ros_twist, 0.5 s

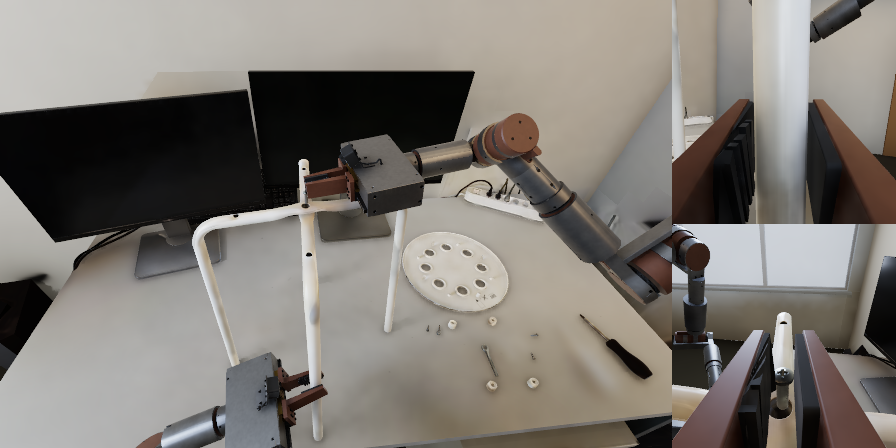R 553 28 480, -24 97 -9, 97 24 0, 9. L 366 23 225, 26 -93 27, -97 -25 7, 19. Base. Head 0 42. Camera 152 -2 761, 75 -1 -67, 0 -100 1

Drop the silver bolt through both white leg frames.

right_twist: {linear: {x: -0.002, y: 0.003, z: -0.010}, angular: {x: 0.00, y: 0.00, z: 0.00}}
right_gripper: {position: 0.005}
left_twist: {linear: {x: 0.000, y: 0.000, z: 0.000}, angular: {x: 0.00, y: 0.00, z: 0.00}}
left_gripper: {position: 0.000}
cmd_vel: {linear: {x: 0.000, y: 0.000}, angular: {z: 0.000}}
head: {pan: 0.00, tilt: 0.00}
